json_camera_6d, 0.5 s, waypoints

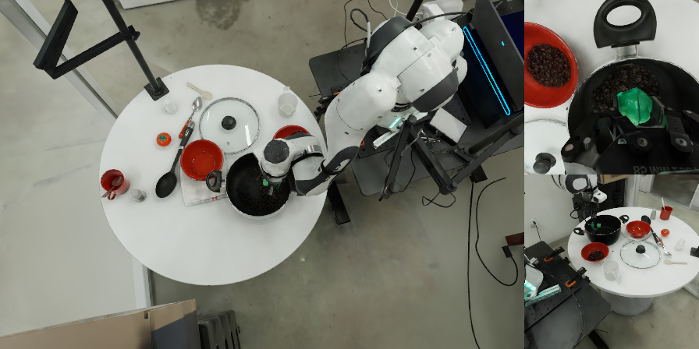R 43 29 1360, 2 27 96, -21 94 -26, 53. Camera 1430, 0 -27 -96
{"arm": {"position": [0.043, 0.029, 1.360], "rotation": [0.977, 0.197, -0.078, -0.211, 0.941, -0.264], "gripper": 0.053}}

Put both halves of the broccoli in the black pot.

{"arm": {"position": [0.036, 0.058, 1.411], "rotation": [0.976, 0.206, -0.066, -0.216, 0.941, -0.261], "gripper": 0.012}}
